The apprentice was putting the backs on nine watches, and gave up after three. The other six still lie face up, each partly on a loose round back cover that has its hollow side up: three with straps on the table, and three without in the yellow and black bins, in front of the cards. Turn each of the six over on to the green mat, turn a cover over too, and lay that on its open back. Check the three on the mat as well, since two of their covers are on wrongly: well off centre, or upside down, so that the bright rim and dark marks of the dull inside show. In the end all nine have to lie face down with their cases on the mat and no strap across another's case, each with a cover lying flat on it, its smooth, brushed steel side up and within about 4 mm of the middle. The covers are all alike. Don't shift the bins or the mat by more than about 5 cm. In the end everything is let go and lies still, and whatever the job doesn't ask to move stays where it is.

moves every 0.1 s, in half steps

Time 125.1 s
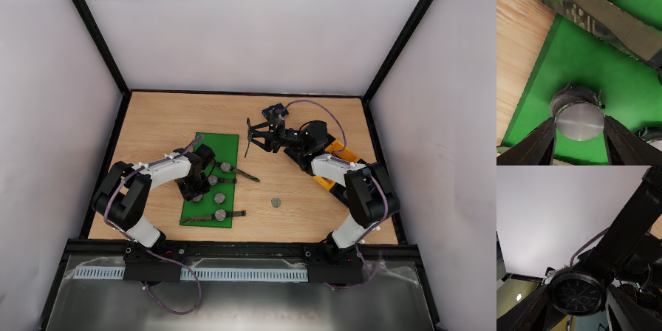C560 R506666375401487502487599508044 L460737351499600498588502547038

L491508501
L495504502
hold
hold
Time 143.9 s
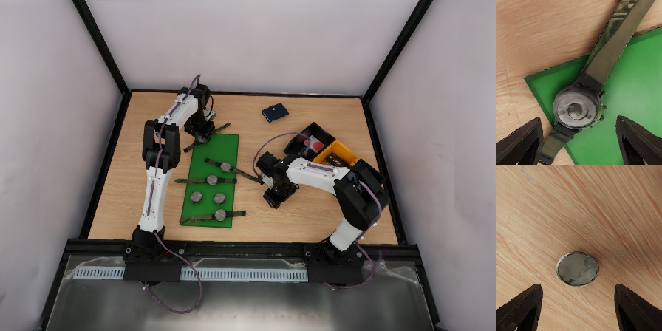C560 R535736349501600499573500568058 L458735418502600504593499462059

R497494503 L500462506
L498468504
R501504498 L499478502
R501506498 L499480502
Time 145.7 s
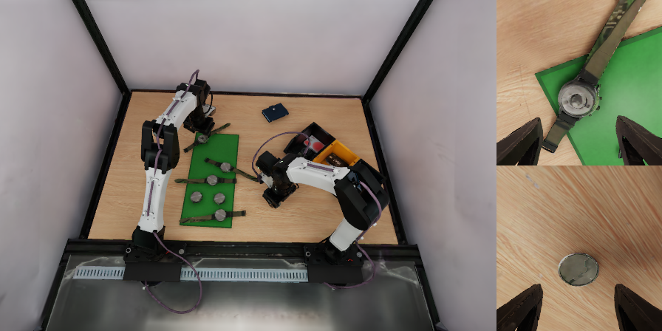C560 R534735349501600499573500568058 L459730419503600507592500462059

L500506500
L500506500
L501506498
R498502499 L501506498
R498506499 L500506500
R500512500 L498506499
R500520500 L498506499
R499526502 L501506498
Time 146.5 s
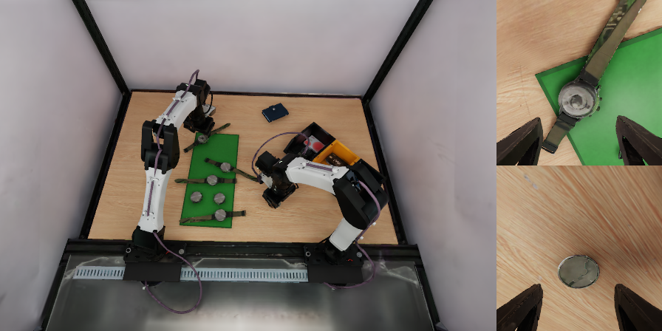C560 R534736349501600498573500568058 L459730419503600507592500462059

R501530498 L501506498
R504532495 L501506498
R508532492 L498506499
R508528492 L498506499
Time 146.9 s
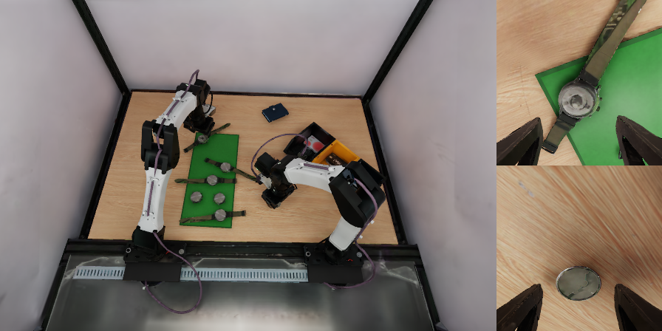C560 R533739350501600499573500568058 L459730419503600507592500462059

R507524494 L498506499
R508520492 L501506498
R508518492 L501506498
R508516490 L501506498
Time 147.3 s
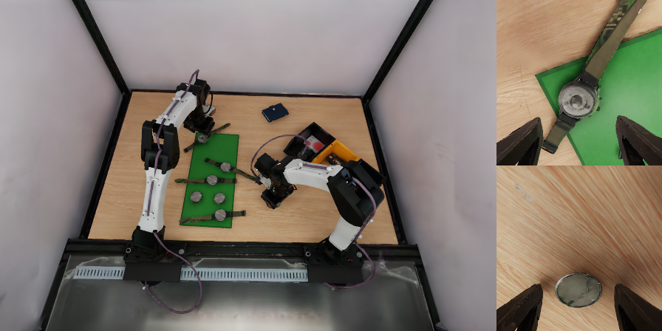C560 R533740350500600499573500568058 L459730419503600507592500462059

R509514489 L499506497
R511514489 L499504497
R511514489 L499504497
R508510490
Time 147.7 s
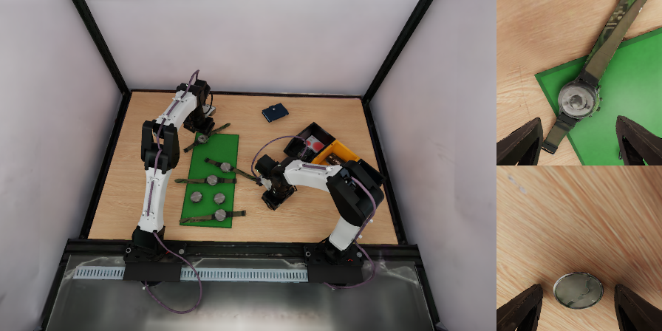C560 R534741349501600499573500568058 L459730419503600507592500462059

R504506495
R503504497
R503504497
R503504497500502500475
R503504497500502500475
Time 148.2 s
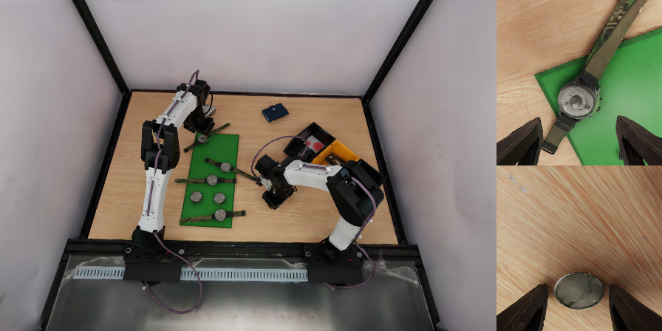C560 R534742349500600499573501568044 L459730419503600507592500462059

R503504497500500500483
R504504495500500500494
R504504495500500500494
R504504495500500500495
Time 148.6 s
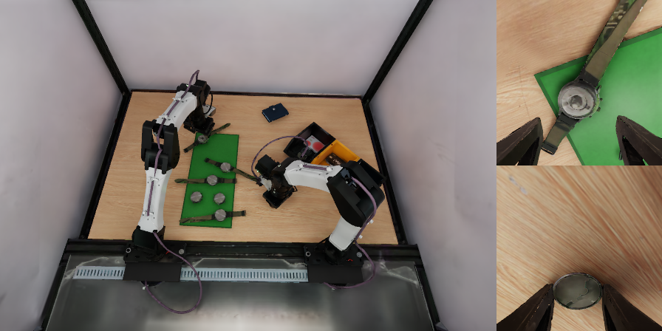C560 R534742349500600499574501568039 L459730419503600507592500462059

R504500495498500499505 L506496496500494494500
R504494495 L514494493504488486500
R503480497 L533482483509472467500
R503466497 L554460479520458448500
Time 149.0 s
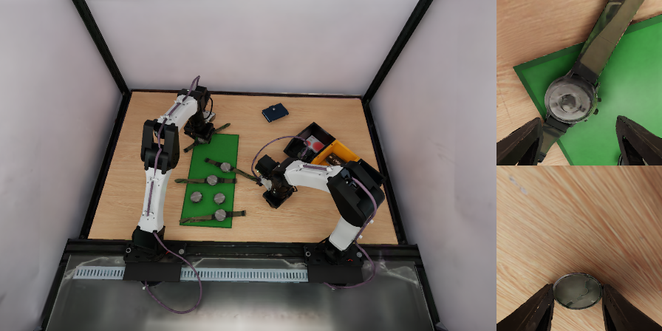C560 R534742349500600499574501568039 L459737413506600501594495467059

R500448504502506510500 L579418483532444424500
R496430516507512520500 L599386496541434407500
R481414540515524547500 L611382503535434395500
R477412555520534567500 L616386508529440389500
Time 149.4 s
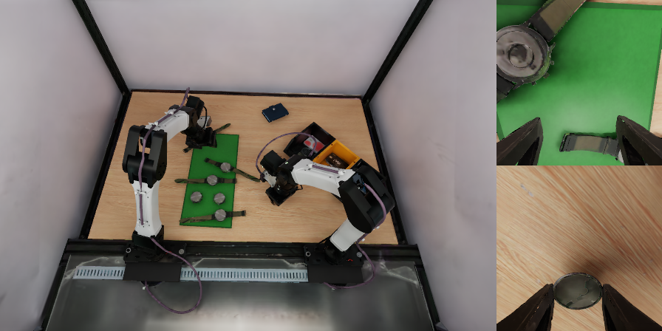C560 R534734351490600502578506563039 L469732404535592516593465495059

R471420564526536583500 L619388506518452386516
R465428568530534593500 L619386500511464385516
R453424576537524598500 L619378496502478386511
R444414587544516601500 L617368490500490387500
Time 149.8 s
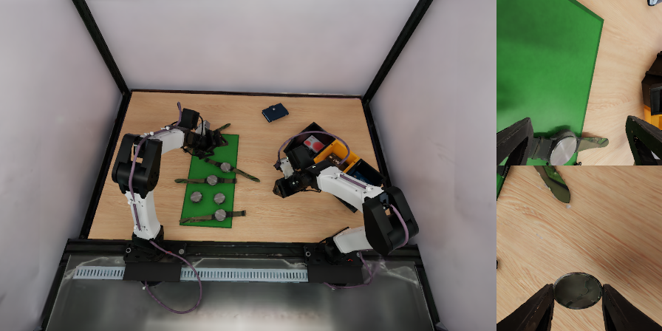C560 R535728358457588518582531548039 L482728400567569526567428517075

R438402596554504599500 L618364482494508391500
R437394597561496597500 L619360470491522397500
R441384599570484592500 L616360462485538407500
R446376599577476586500 L612376451480550418500
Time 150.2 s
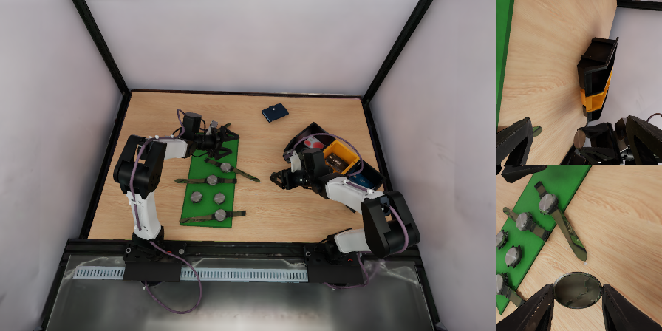C560 R531722369428559536568551552039 L497715397592536519531408524075

R449374596580466577500 L602400443474558433500
R452368588585460571500 L596410441474564443500
R459366576586458560500 L586408449484556454500
R464364565587456552500 L578410459495548465500
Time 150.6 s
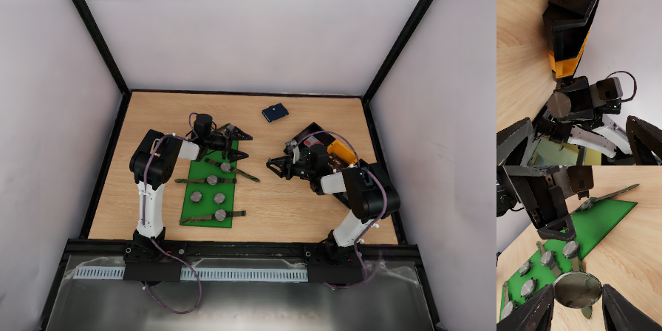C560 R526717381411527537545554571039 L511710390599513493514408536075

R472368551579462540500 L555424467504532476500
R478382536570470529500 L540438478507522483500
R487410516551480519500 L522452488509512489500
R492432508537486511500 L513462495510508491500
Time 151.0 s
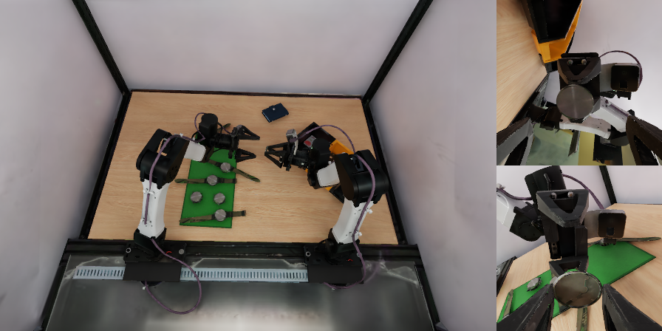C560 R523706386405506529529540587039 L516706387599506485512408537075

R497450507526492506500 L510468498509506493500
R498458510520494504500 L510470498511508494500
R499464513517496505500 L510470498511508494500
R500464515517498505500 L510472498511506494500
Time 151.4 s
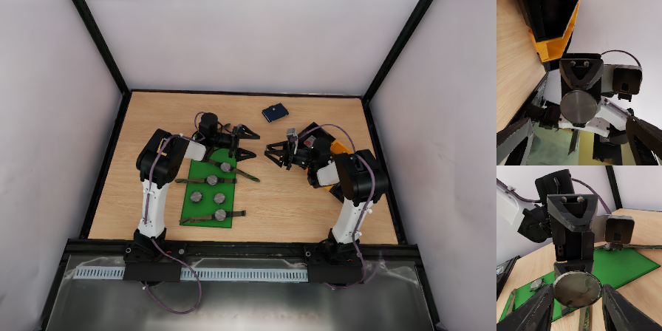C560 R523703386404503527526537589039 L516704387599505484511407536075

R501470513514500504500 L508476497509506495500
R501484507508500501500 L506484496506504496500
R499496502 L503490497
L502494501
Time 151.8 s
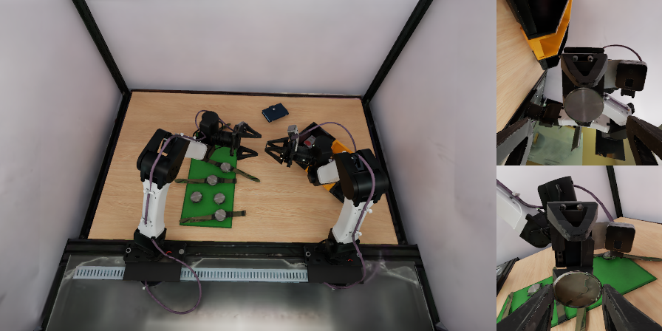C560 R523701387404501527525533591039 L517702386598504482510406533075

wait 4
L502500501
L506500500
L513498501
L520498500
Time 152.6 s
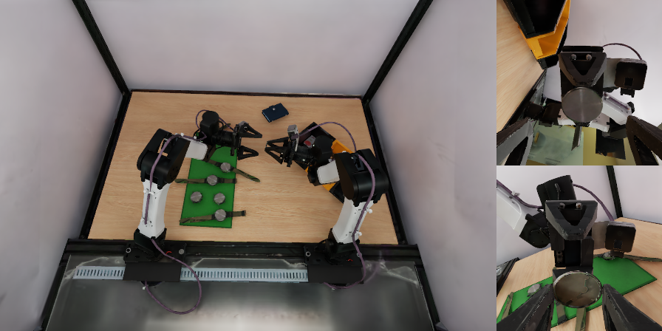C560 R523700387404501527525532591039 L518701386598503481510406532075

L526498500
L528502501
L524504504
L520506504497494503500
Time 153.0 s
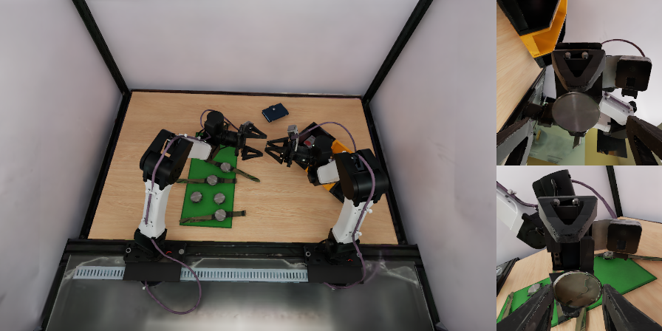C560 R523701387404501527526533591039 L522700385598503479510405531075

L515508506497494503500
L510508508495494502500
L505508509495494502500
L503510508495494502500
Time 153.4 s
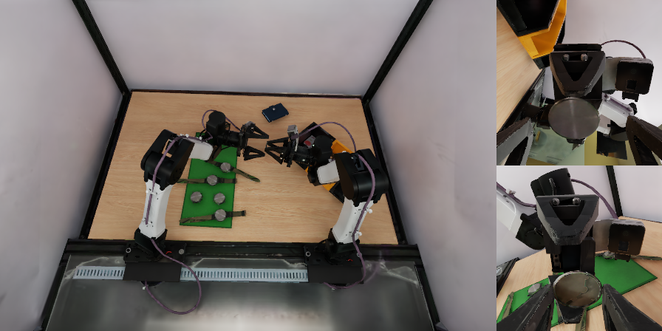C560 R523701387404501527526533591039 L523700385598503479510405531075

L501508507497496503500
L501508507
L500508504
L500508504
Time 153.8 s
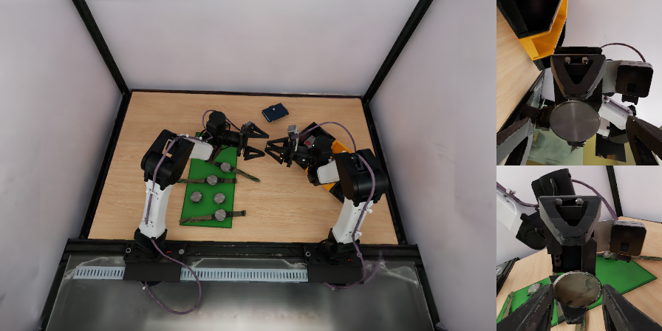C560 R523701387404501527526533591039 L523700385598504481510406532075

L501506503
L499504502
hold
hold
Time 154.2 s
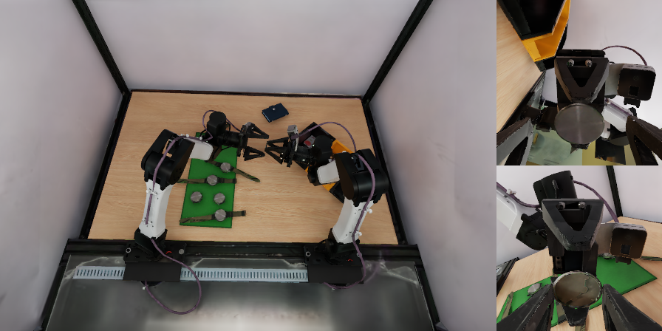C560 R523701387404501527526533591039 L524701386598504481510406533075

hold
hold
hold
hold
L500498500500500500460
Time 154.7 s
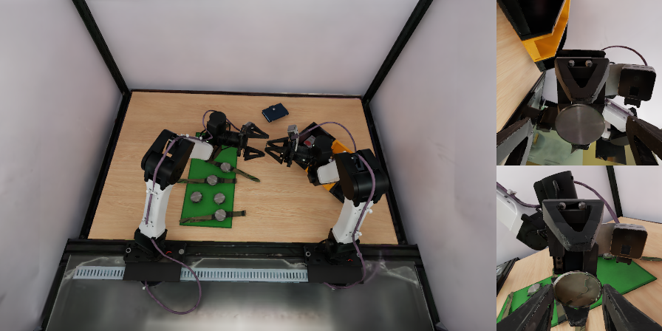C560 R523701387404501527526533591039 L524701386598504481510406533069

L500498500500500500460
L500498500500500500471
L500498500500500500494
L500498500500500500495
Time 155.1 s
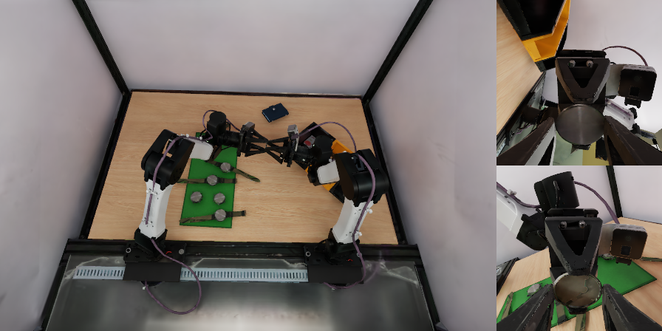C560 R523700387404501527526532591039 L524701386598504481510406533038

L500498500500500500495
R500502500500500500528 L500498500500500500505
R500502500500500500528
R500502500500500500521
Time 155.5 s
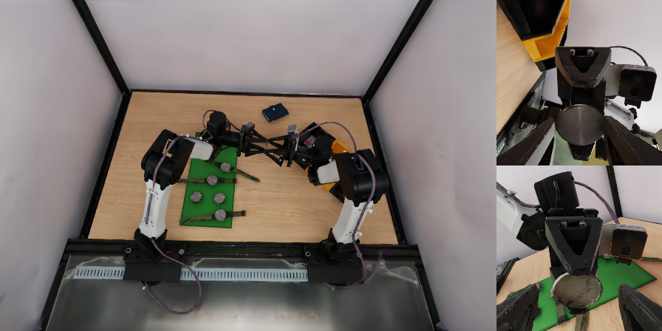C560 R523700387404501527526532591065 L524701386598504481511406533038

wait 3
R505502498 L496498500
R510502498 L493498501
R524502495497502501500 L483498504503498499500
R537502494494504500500 L473498508
R550504495478514500500 L455504514509488504500
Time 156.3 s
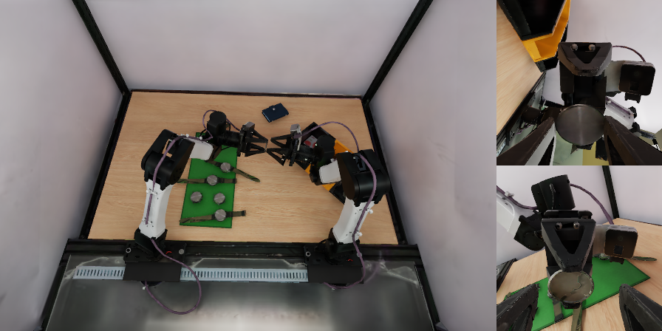C560 R526700388404501529528532590066 L523701386598505482510406532038

R553508492463522500500 L438510519513478510500
R553518498437536500500 L417518528524464521500
R553530509414550499500 L405516534533452529500
R554544521398562496500 L401518539544450540500
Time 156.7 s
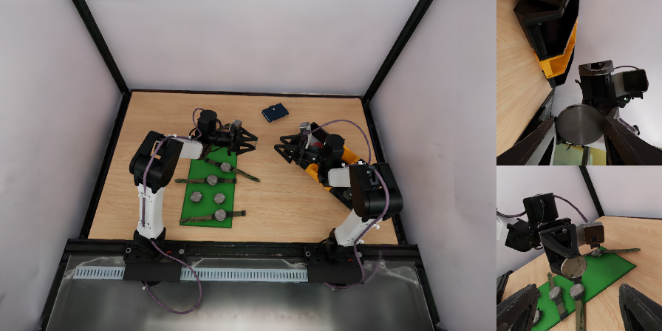C560 R533696389410507542540547579066 L513703391599514499514404525038

R559560525385568495500 L396532541546450552500
R562572528380572491486 L393548542543458564500
R563574531380574486486 L391562539538464575500
R565572525385574480490 L388568535534476584500
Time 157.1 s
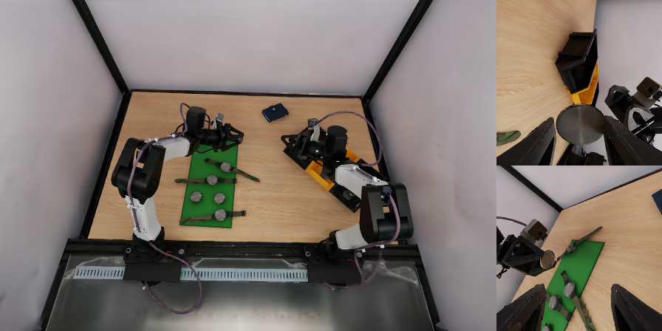C560 R541698395427533560561571535053 L499708398590538523537407510038

R565572514389574475500 L387560537531486591500
R564574503393572470500 L384544538530502595500
R566576497395570465500 L381538535525514600500
R570582495399570457500 L378544527516528602500
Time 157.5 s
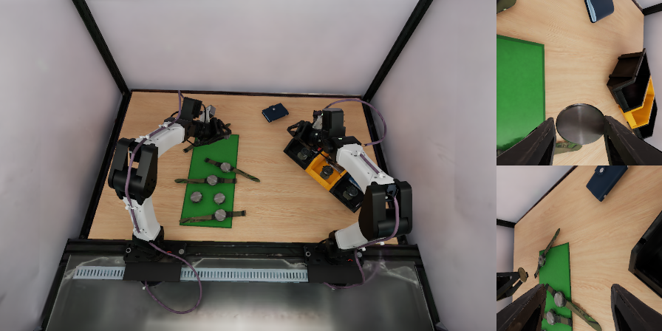C560 R549699401452565559573567485053 L485710407567566534571430495038

R572584489402568450500 L377562520503536606500
R572578483408564444500 L374584512487548608500
R574568479415562438500 L368588503478558610500
R576566473426554439500 L373582497472562599500
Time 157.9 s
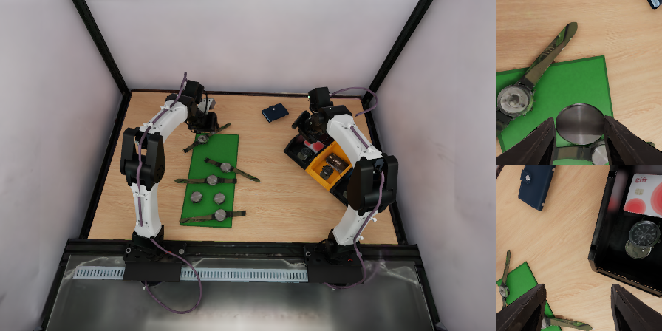C560 R555705407483590540575538446053 L471717415535590526592471476038

R574566468433548437500 L381574489468562591500
R566568462446538449500 L403572477469550569500
R556566465459528459500 L422568474471538553500
R541556465470520472500 L445556470477524534500
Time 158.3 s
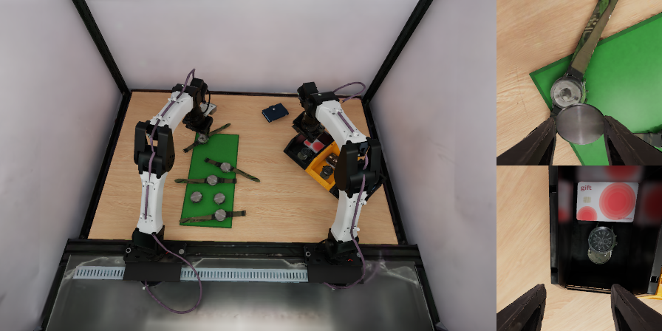C560 R562712406507598521570510429053 L460726416509599511589497455038

R529544473480514481500 L462542477485512520500
R519530482487510486500 L474524485492506510500
R515526485489508489500 L480516490493500506500
R513524484489506491500 L483516489492498503500
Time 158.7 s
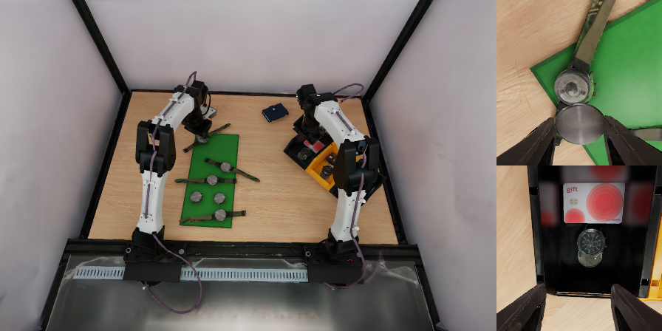C560 R564714405511598518569506428053 L458727415505599509587500450038

R511524483489506491500 L483516489492498503500
R511524483489506491500 L485516489492496503500
R511524483489506491500 L485516489492496503500
R509522484490506494500 L485516489492496503500
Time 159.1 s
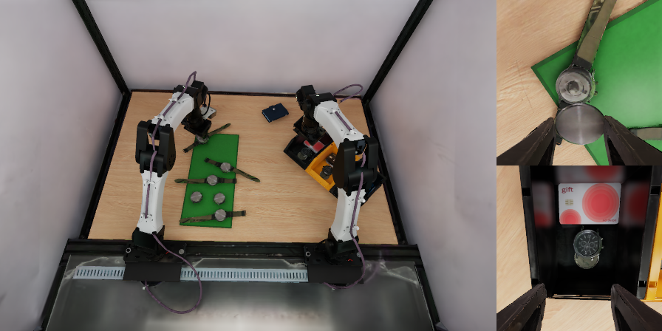C560 R565715405513598516568503427053 L458728415504600508587500450038

R505516487493504495500 L489514489493496501500
R502508490 L493510491
R500502494 L499506493
R500502494 L500506494
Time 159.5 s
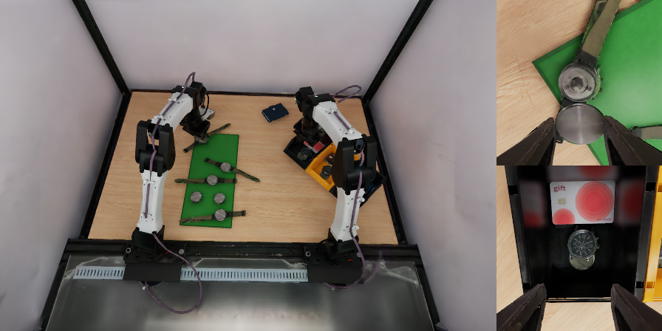C560 R565717404515598514567500425053 L456729415504600506587500451038

R500502494 L502504494
R500502496 L502504496
hold
R499496502
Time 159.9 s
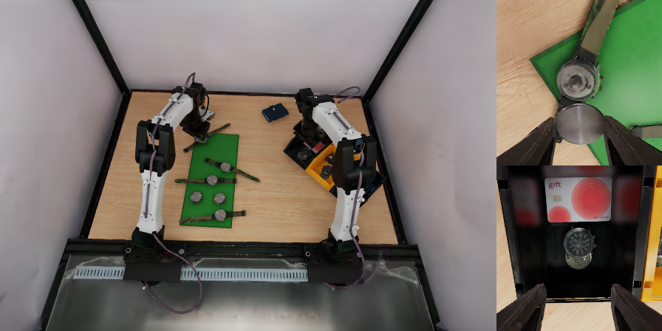C560 R566718403515598512567499425053 L456730414503600505587500451038

R498494504
R498494504
R498494504
R498494504
R498494504
R498494504
R498494504
R498494504
R498494504
R498494504
R500500504 L501500503
R502506505 L502502505
R506522507 L506510511
R512538507498498499500 L510516517
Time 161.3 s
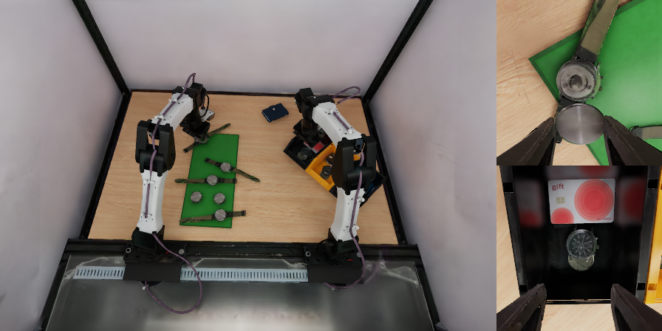C560 R565718404515598514567500425053 L456731414503600504587499451038

R518558508 L513522525
R522570509 L516518535
R526580511 L515508537507500499500
R528586512494498498500 L517504533509500499500
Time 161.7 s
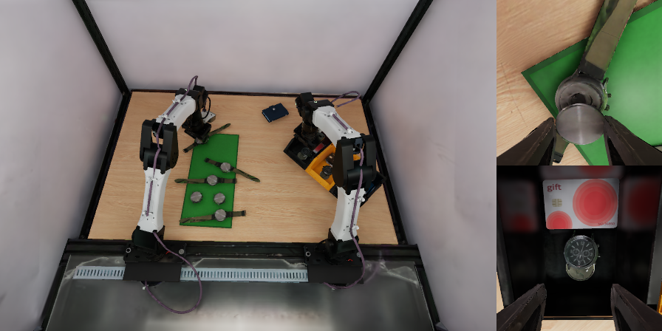C560 R567724404515598515567501426053 L456736416503600502588499452038

R522582514494498498500 L513500525507502499500
R519576512494498498500 L515498521507502499500
R516566509494498498500 L515498521510502498500
R517560505494498498500 L513496521510502498500
